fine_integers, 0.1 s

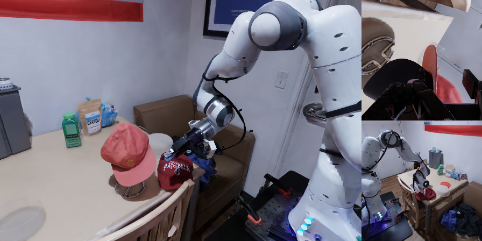R 490 208 200, 12 89 -44, -47 44 77, 55. Camera -54 625 691, 68 -59 -43, -63 -77 7
49046,20777,19957,-4943,23498,14088,5465

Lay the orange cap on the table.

49780,21191,19894,-4977,23088,14314,5452
